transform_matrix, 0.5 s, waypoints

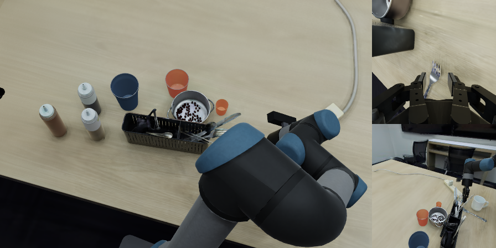R 469 74 61, -26 52 -81, 36 -73 -58, 36. Camera -26 52 1360, 36 17 -92, 42 -91 0
matrix: 0.896 0.359 -0.261 0.469 0.443 -0.730 0.520 0.074 -0.004 -0.582 -0.813 0.061; gripper: 0.036

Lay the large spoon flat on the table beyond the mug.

matrix: 0.631 0.688 -0.360 0.462 0.765 -0.630 0.137 0.104 -0.132 -0.362 -0.923 0.176
